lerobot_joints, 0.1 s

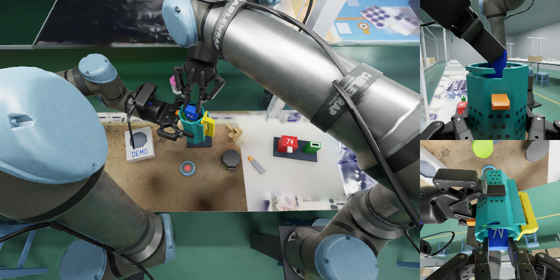R joints -49 -107 -78 -111 130 52, 366 56 317, -67 25 -70, -36 -93 1, 30. L joints -73 -106 -112 -140 37 178, 355 50 234, -37 -93 0, -93 37 0, 69. Camera 72 7 749, 41 1 -91, 0 -100 -1
{"right_j1.pos": -49.4, "right_j2.pos": -106.9, "right_j3.pos": -77.8, "right_j4.pos": -111.3, "right_j5.pos": 129.9, "right_j6.pos": 52.4, "right_grip.pos": 35, "left_j1.pos": -73.4, "left_j2.pos": -106.2, "left_j3.pos": -112.0, "left_j4.pos": -139.8, "left_j5.pos": 37.2, "left_j6.pos": 178.3, "left_grip.pos": 79}

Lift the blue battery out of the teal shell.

{"right_j1.pos": -49.4, "right_j2.pos": -106.8, "right_j3.pos": -77.9, "right_j4.pos": -111.1, "right_j5.pos": 130.0, "right_j6.pos": 52.4, "right_grip.pos": 0, "left_j1.pos": -73.4, "left_j2.pos": -106.2, "left_j3.pos": -112.0, "left_j4.pos": -139.8, "left_j5.pos": 37.2, "left_j6.pos": 178.3, "left_grip.pos": 33}
